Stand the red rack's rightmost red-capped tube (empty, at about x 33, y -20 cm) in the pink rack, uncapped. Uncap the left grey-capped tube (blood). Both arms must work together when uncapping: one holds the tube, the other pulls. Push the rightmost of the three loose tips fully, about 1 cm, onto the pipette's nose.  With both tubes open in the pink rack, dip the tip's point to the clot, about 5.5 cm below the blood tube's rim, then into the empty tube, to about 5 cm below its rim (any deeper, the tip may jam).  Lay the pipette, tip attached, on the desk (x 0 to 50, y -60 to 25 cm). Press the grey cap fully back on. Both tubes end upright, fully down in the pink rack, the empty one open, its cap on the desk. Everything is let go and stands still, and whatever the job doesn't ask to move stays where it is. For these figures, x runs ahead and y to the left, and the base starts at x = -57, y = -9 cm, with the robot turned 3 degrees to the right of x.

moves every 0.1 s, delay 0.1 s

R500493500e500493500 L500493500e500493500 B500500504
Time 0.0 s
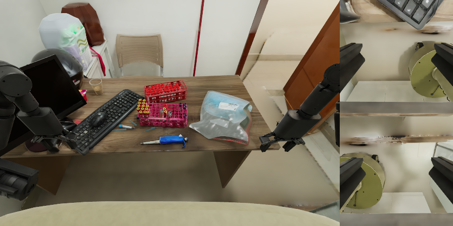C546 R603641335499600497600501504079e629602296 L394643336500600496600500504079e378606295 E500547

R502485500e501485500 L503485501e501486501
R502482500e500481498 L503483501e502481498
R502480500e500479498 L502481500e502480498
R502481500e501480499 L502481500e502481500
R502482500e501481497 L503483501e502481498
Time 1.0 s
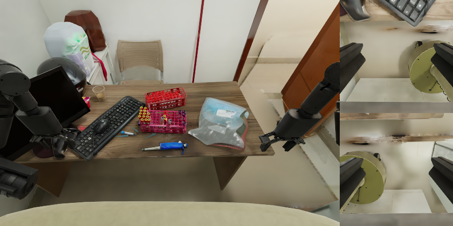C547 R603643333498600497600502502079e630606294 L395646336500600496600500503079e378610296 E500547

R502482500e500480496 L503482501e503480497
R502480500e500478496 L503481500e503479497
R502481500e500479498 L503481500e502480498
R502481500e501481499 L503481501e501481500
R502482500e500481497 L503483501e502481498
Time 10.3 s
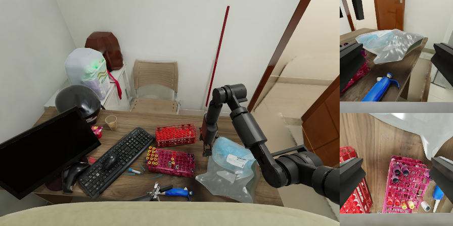C547 R542681356499600500504500400079e573607295 L511679301591517537538500407079e374637236 E500547

B519496507
B519496507
B519496507
B519497507
B519497507
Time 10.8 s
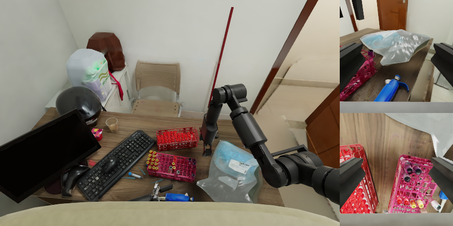C547 R542680358499600500503500400079e572607297 L510678302591517537538500407079e374637238 E500547

B519497507
B519496507
B519496507
B519496507
B519496507
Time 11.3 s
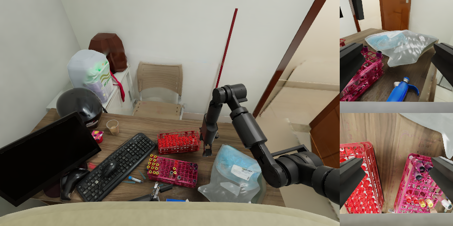C547 R545679357499600500503500400079e576606296 L514677301591517537538500407079e377635237 E500547

B519497507
B519497507
B519496507
B519496507
B519497507
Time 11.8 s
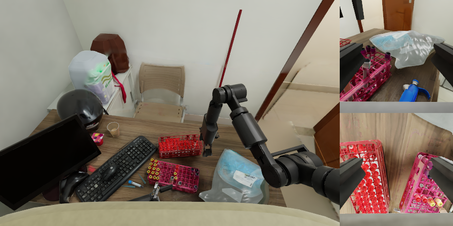C547 R542679359499600500504500400079e573605298 L511677303591517538538500408079e375635238 E500547

B519497507
B519497507
B519497507
B519497507
B519497506
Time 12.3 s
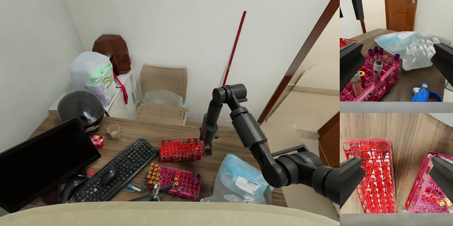C547 R543681354499600500503500400079e574608293 L512680299592517536537500407079e374638235 E500547

B519497506
B519497507
B519497507
B519497507
B519498507
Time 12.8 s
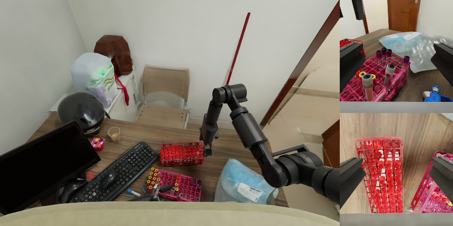C546 R544678358499600500503500400079e574605297 L512676303592517536537500407079e375634239 E500547

B519498507
B519498507
B519498507
B519498507
B515498505
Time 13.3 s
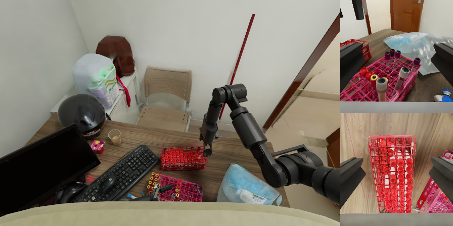C547 R538682355499600500503500400079e569609294 L507680300591517537537500407079e370638236 E500547

B510499503
B505500502
hold
hold
hold
